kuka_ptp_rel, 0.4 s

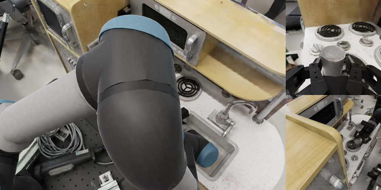R joints -220 -36 109 -120 -40 -141, 533 -28 55, 16 87 -47, 98 -18 1, 49. Camera 202 -289 921, 34 36 -87, 72 -69 0

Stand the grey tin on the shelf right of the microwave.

PTP_REL {A1 0.06, A2 -0.01, A3 -0.23, A4 0.53, A5 -0.30, A6 0.01}
GRIP(0.4)
